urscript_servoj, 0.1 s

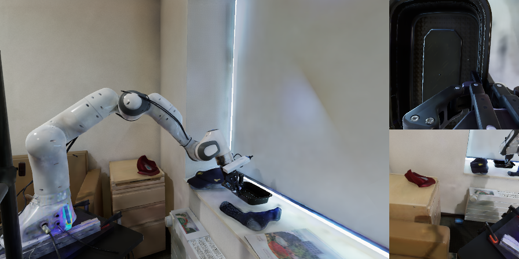R joints -31 54 -17 -83 -1 155 -89, 557 -582 99, 10 -39 -91, -74 59 -34, 11. Camera -366 -812 543, 88 46 -13, 47 -88 1
servoj([-0.5339, 0.9421, -0.2960, -1.4495, -0.0144, 2.7044, -1.5606])
rq_move(223)

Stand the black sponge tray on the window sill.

servoj([-0.5609, 0.9648, -0.2637, -1.4294, 0.0099, 2.7147, -1.5706])
rq_move(255)
